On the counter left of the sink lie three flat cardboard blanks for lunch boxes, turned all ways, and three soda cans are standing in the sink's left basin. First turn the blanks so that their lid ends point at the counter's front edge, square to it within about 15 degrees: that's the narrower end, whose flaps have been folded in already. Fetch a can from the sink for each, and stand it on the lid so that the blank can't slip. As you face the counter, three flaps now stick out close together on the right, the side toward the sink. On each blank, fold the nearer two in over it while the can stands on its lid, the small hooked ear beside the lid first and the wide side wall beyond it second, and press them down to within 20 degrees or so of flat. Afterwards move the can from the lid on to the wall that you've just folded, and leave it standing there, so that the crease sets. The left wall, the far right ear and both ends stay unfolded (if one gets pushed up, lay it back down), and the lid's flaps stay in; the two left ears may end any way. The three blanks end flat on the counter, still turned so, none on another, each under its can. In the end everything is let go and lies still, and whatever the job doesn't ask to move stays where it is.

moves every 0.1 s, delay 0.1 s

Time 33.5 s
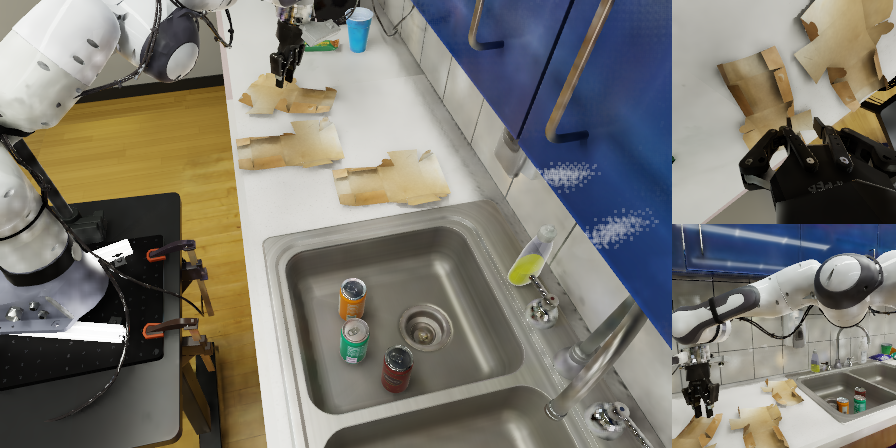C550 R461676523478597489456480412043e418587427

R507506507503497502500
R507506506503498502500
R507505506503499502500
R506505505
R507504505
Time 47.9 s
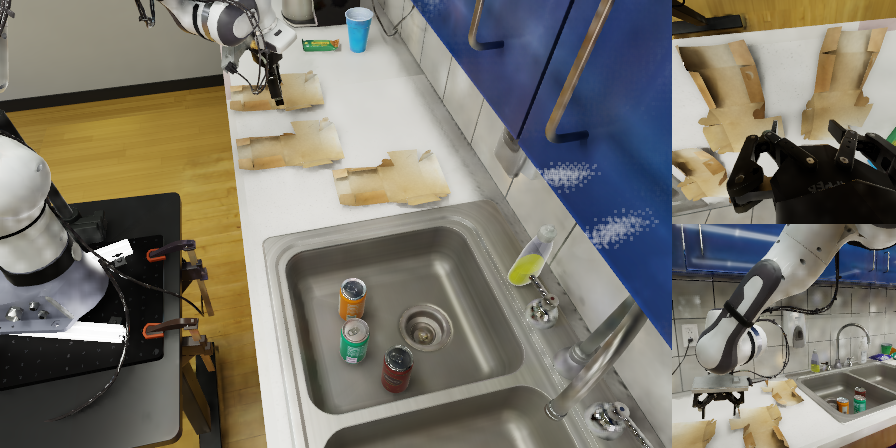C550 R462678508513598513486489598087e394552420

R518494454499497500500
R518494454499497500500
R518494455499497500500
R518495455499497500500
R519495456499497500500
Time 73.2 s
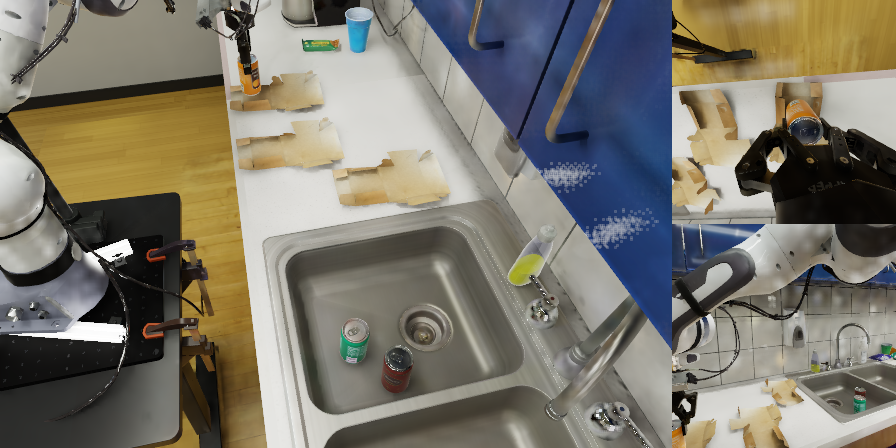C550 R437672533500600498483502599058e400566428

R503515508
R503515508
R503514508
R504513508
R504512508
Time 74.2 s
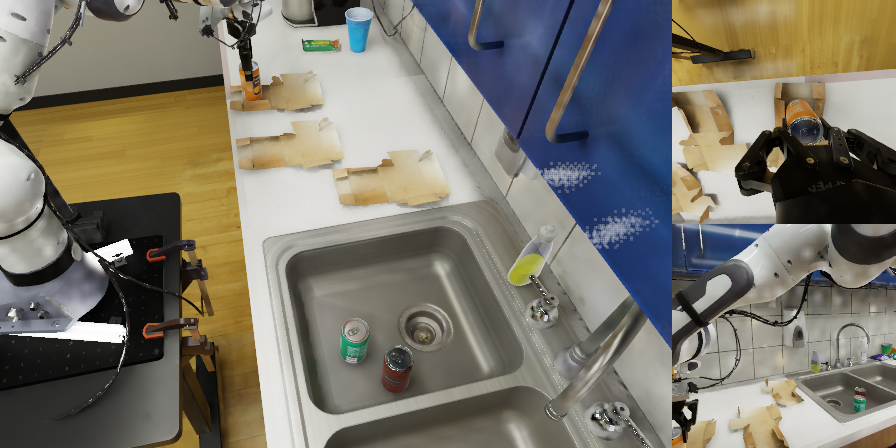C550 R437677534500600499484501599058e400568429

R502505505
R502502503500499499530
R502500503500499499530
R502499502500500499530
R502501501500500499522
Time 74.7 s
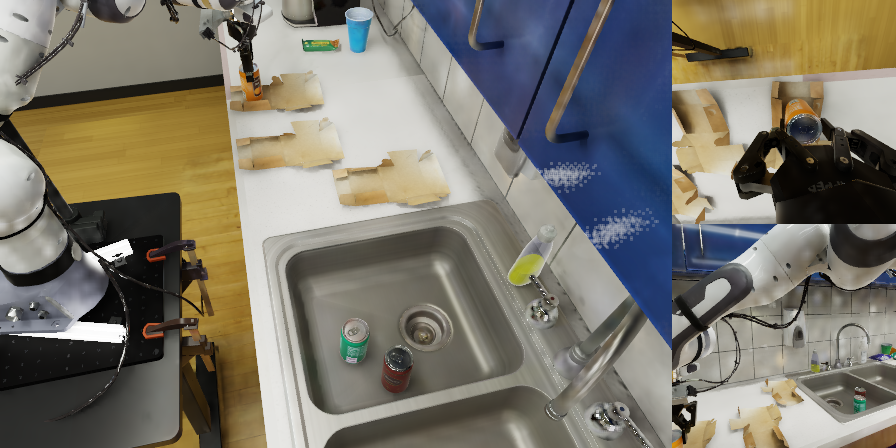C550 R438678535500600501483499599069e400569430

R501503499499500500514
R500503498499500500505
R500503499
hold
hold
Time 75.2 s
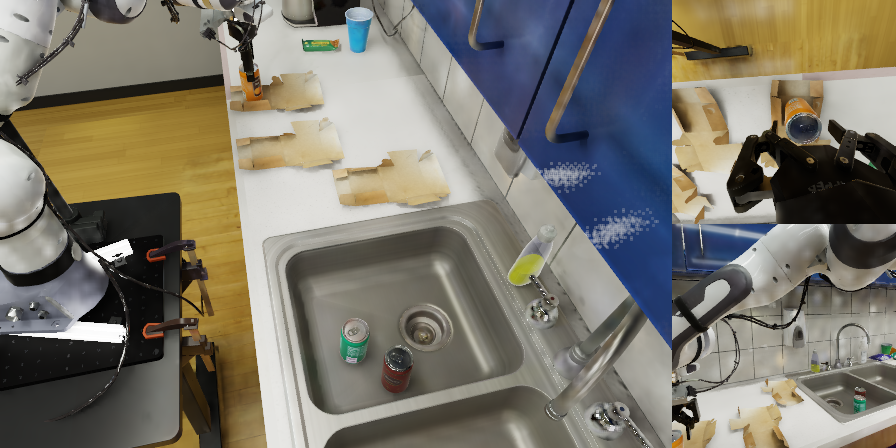C550 R438679535501600500483500599087e400569430

hold
hold
R499499499
R499499498
R499499498
R499499498
R499499498
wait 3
R505486500
R511474500
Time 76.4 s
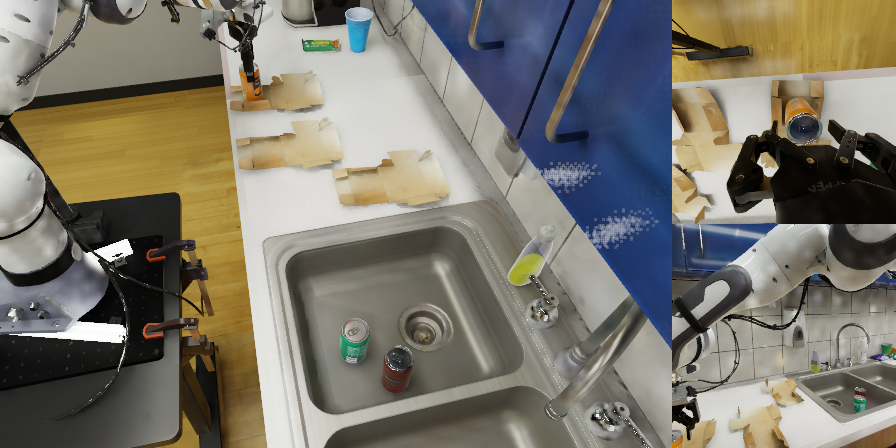C550 R438679535501600500483500599087e401569430

R522468497502500501500
R531468493503499502500
R537478487505498504500
R539488483506497506500
R532500476507496508460
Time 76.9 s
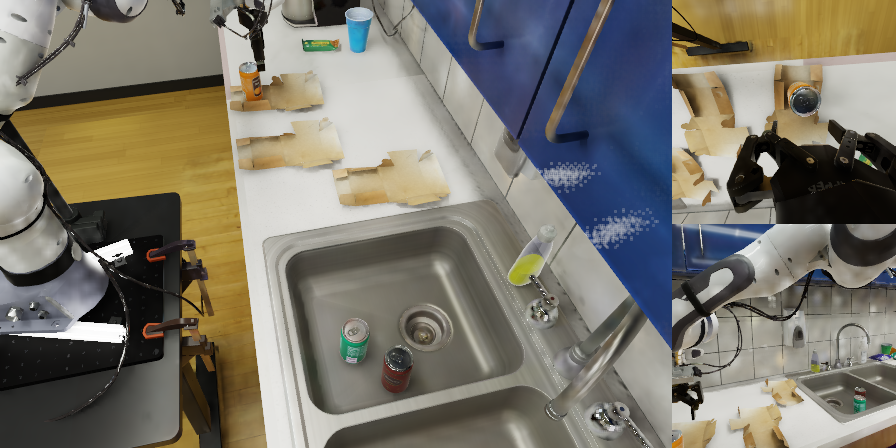C550 R448669534502600502483498599087e403567427

R524508472509496508460
R514514467510496508460
R506516462510496507460
R500517459510496506460
R498516457510497506460
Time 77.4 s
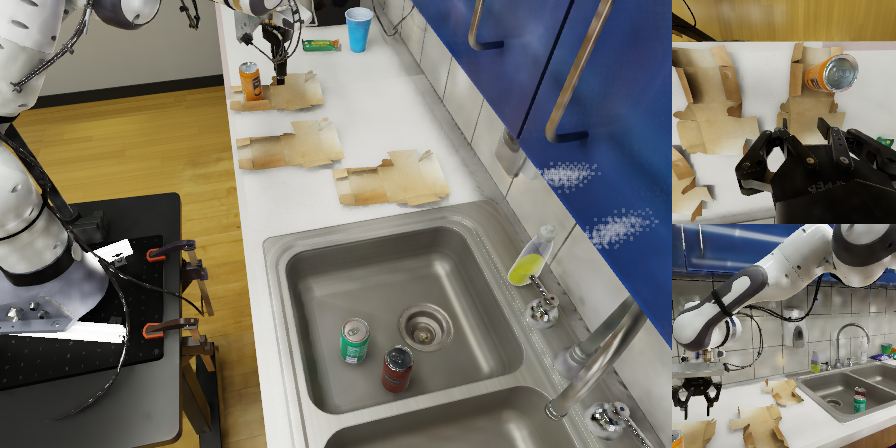C550 R460675524493599509480490597052e411565421

R496519458509497505460
R495522460509498504461
R491528468507498503470
R488533475505499502479
R487528486505500501488
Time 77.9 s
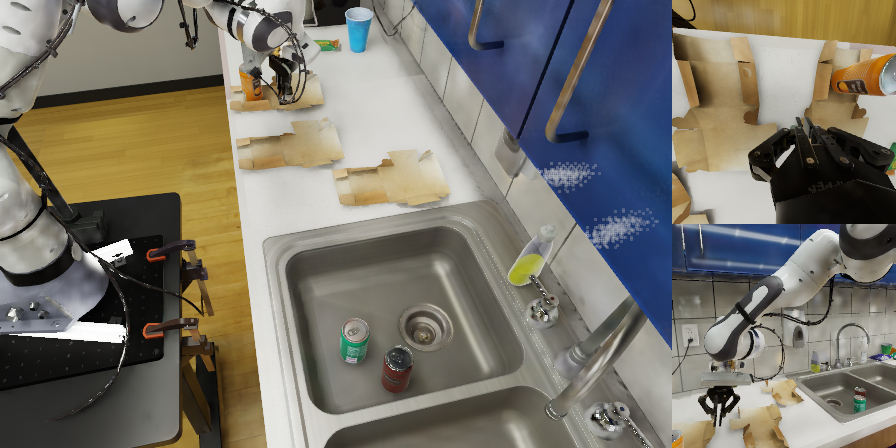C550 R462685511488598516478482596007e415562414

R488523495506500501500
R492517500507500501500
R495514502507500501500
R498510503507501501500
R498508504507501501500
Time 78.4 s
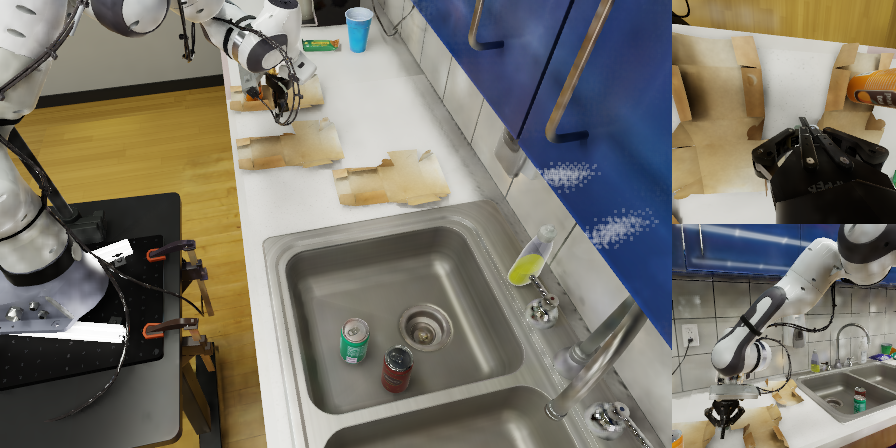C550 R459693508487597518477479595000e417563413

R498506505507501501500
R498505506507501501500
R497504508507501501500
R497504510507501501500
R497503512507501501500
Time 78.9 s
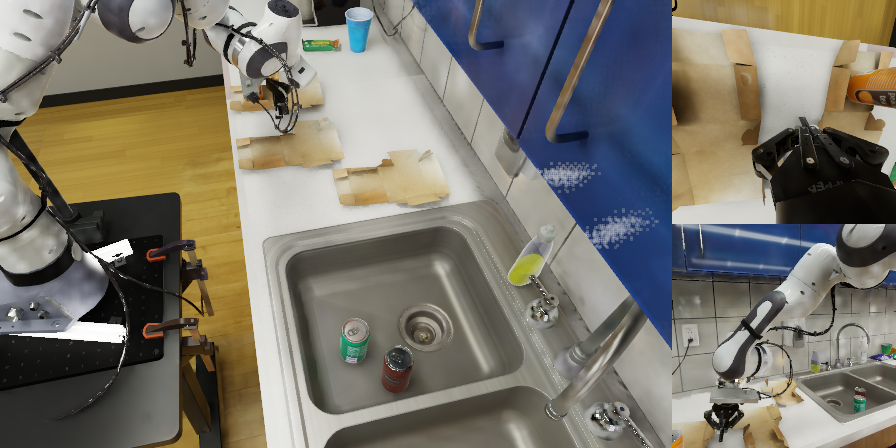C550 R458695510486596522477475594000e418565413

R498502513507501501500
R499501514507501501500
R500500514506501501500
R501498514504501500500
R502496515502501500500
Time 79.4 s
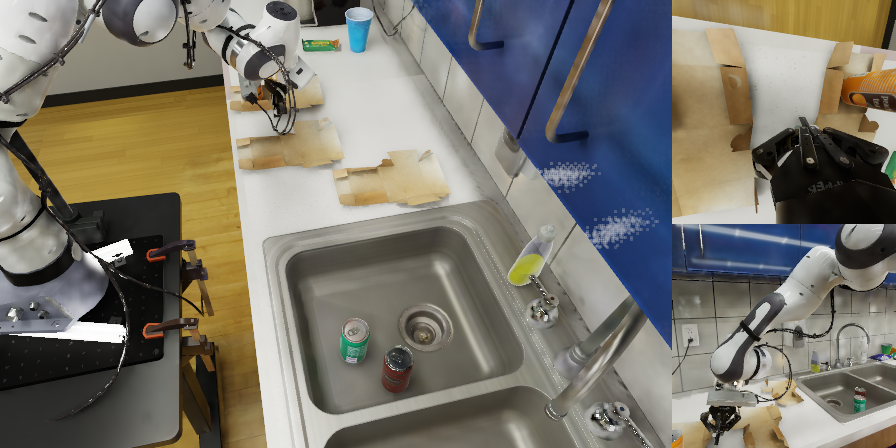C550 R457696513486596525478472593000e419566414

R502494516498501499500
R500493517494501499500
R500493517489501498500
R501494517486501497500
R503496518484501497500
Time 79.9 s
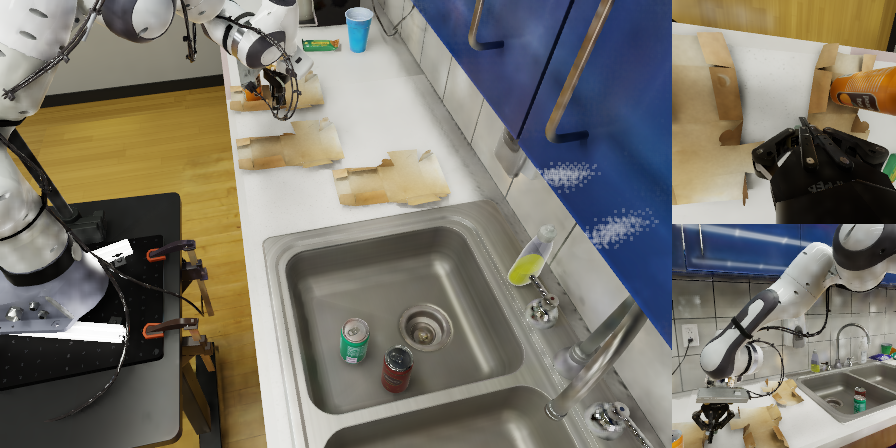C550 R456693517486597521476476594000e417567417

R505499520484501496500
R506505521486501497500
R506511522488502497500
R506516520493502498500
R507520517497502498500
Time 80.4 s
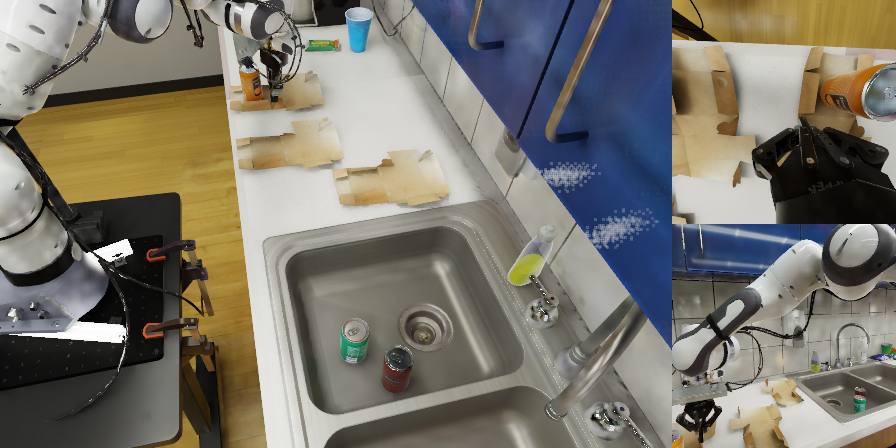C550 R454690522489599501474496597000e411573426

R507519512
R507517508
R507513505
R505511504
R504509503
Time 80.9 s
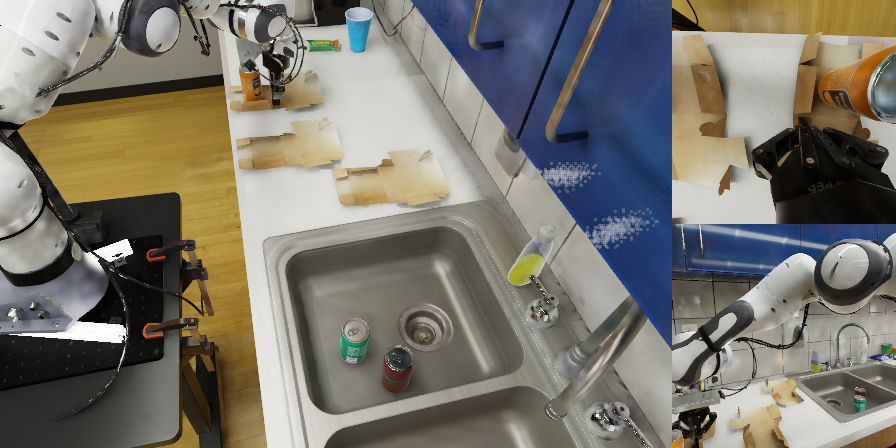C550 R455696526490599499475499597000e411582430

R503507503
R503507502
R503507502
R504492500500503498500
R505478499500504497500
R512473491503504497500
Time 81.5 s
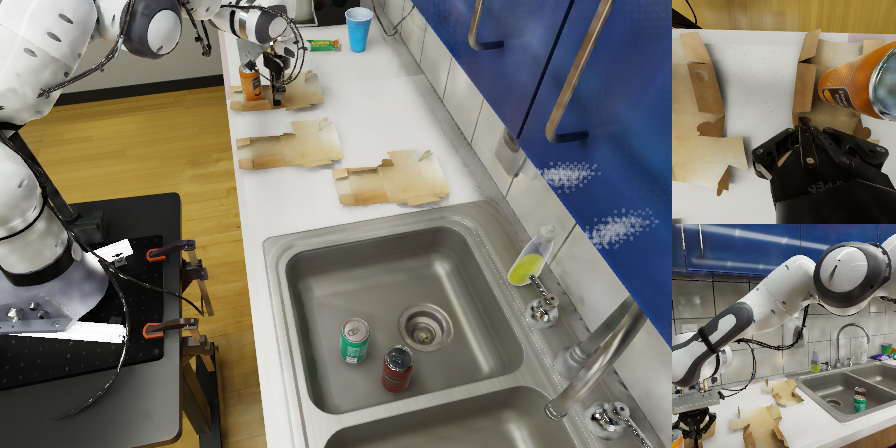C550 R456696527490600499475498597000e411582430

R518471482507505497500
R523477471510505497500
R524484463512506498500
R520491461513505500500
R513494464512503500500
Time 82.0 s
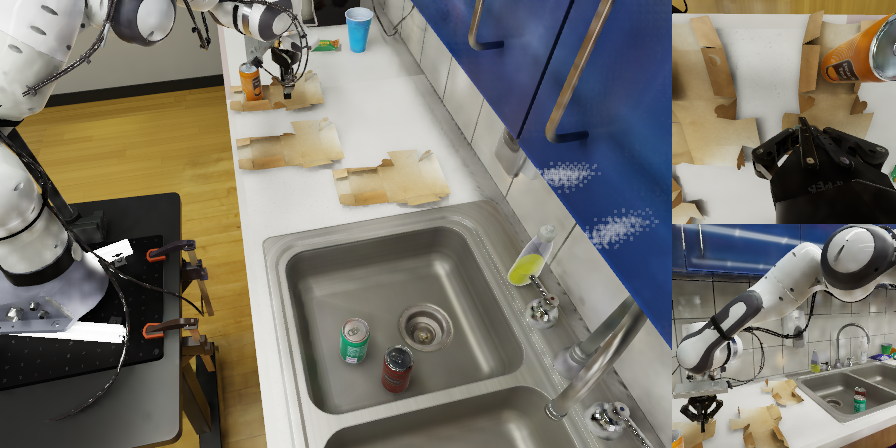C550 R465688522495600508481491598000e413574425

R507496470511502501500
R499496479508501501500
R497495483508501501500
R497495487507501500500
R498495487507501500500
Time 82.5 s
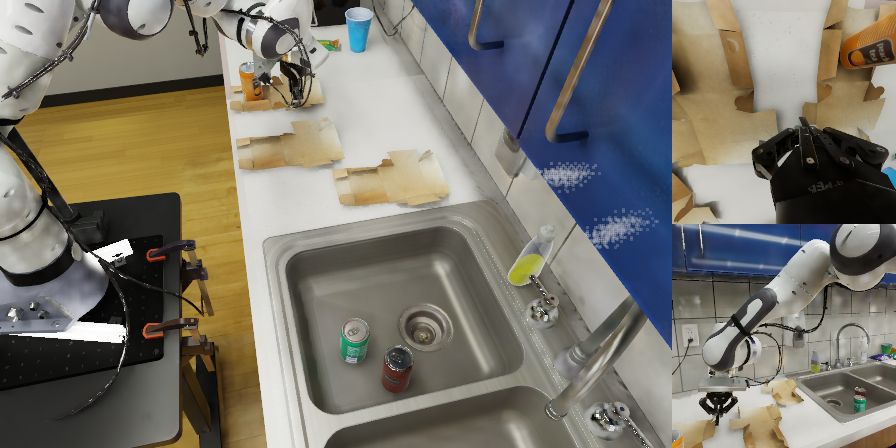C550 R471689514496599517483483597000e416567418

R500495487507501500500
R500495488507501500500
R501495488507501500500
R501495488506501500500
R499494490505501501500
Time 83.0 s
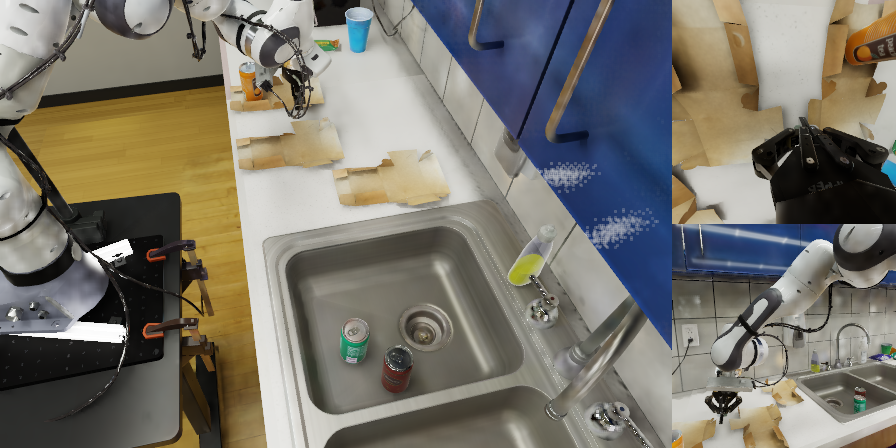C550 R473689511497598522484478596000e417565415

R497494492504500501500
R496493495504500500500
R495494496504500500500
R495494496504500500500
R495495496503500500500
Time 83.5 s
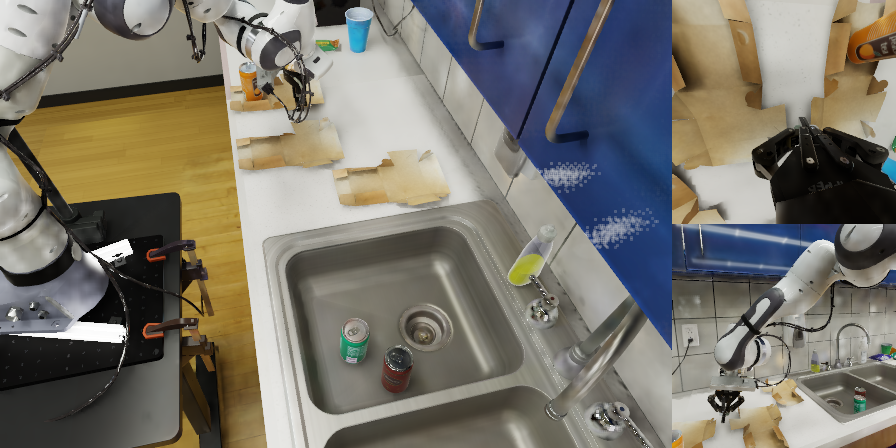C550 R474689510497597523485476596000e418564414

R496495495
R498497496
R498498498
hold
hold
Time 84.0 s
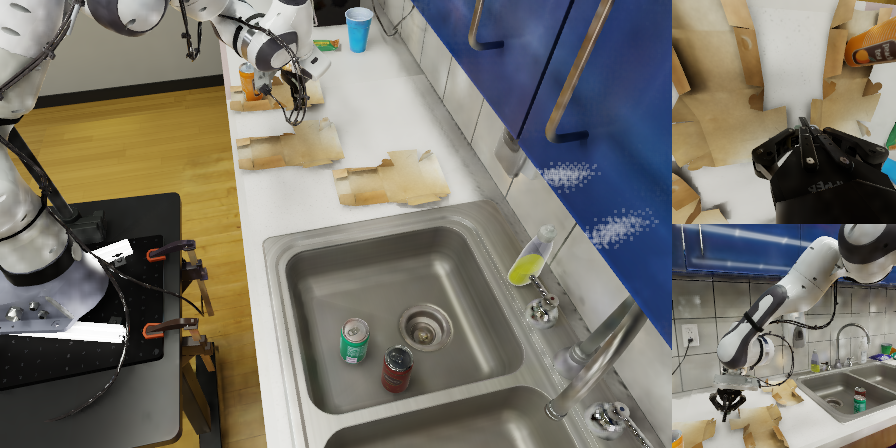C550 R473687509497597525485474595000e417562412

hold
R501501501
R502501501
R502501501
R502501501
R502501501
R502501501
R502501501
R506508504502499501500
R511515506504497501500
R510520507506497501500
R508523508507498502500
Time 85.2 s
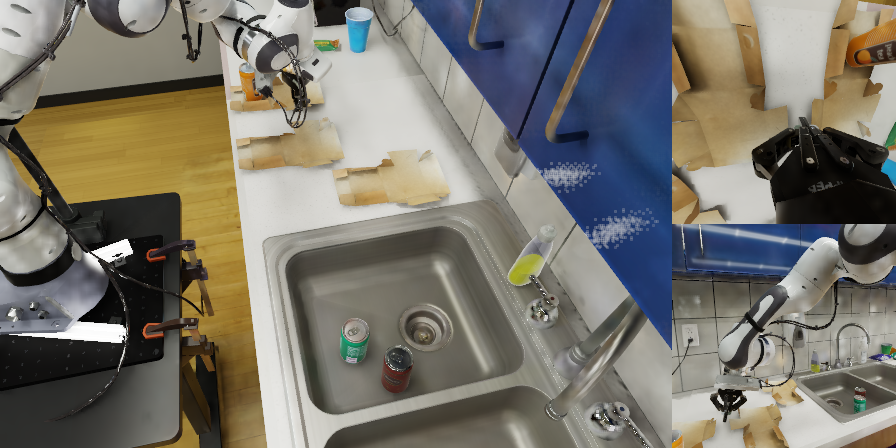C550 R473688508496596527483473595000e418563412

R505521509507499502500
R502517511506499501500
R501512514506500501500
R500508516507500501500
R499506517508500502500
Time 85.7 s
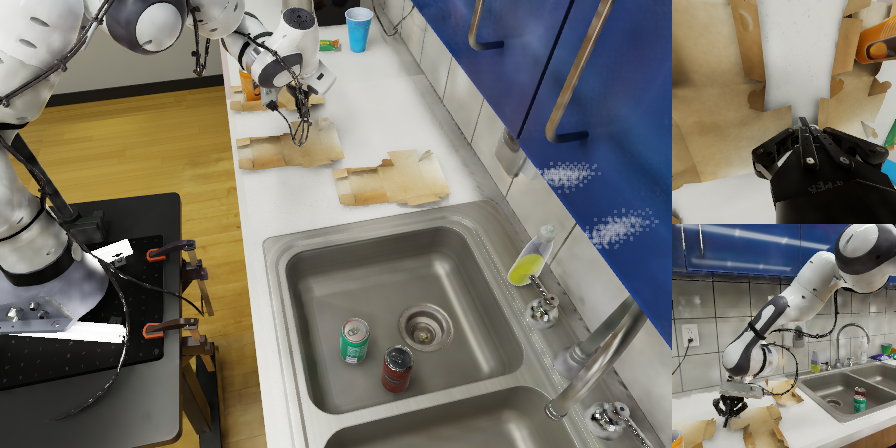C550 R474694510495594533483466592000e423567410

R500505517509500502500
R500505517509500502500
R500505517509500502500
R500502517506500502500
R500500516504500501500
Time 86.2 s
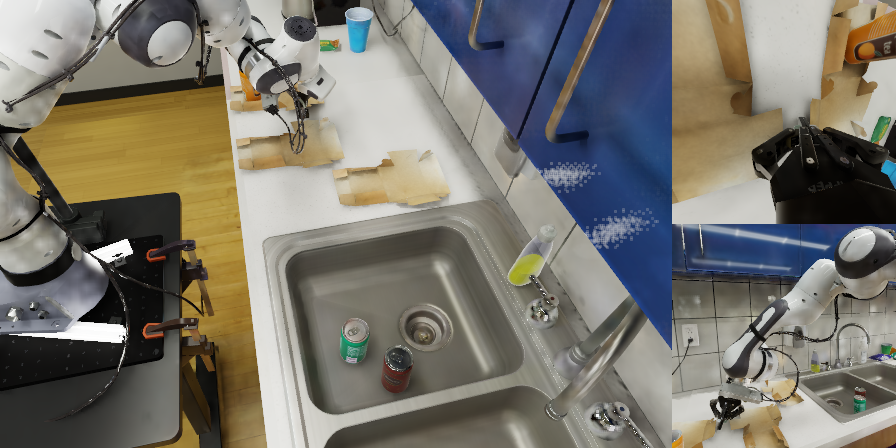C550 R474695514493590542483457589000e426570409

R500496516
R499493515500500500500
R499492515495500500500
R498492515491500499500
R498491515484501498500
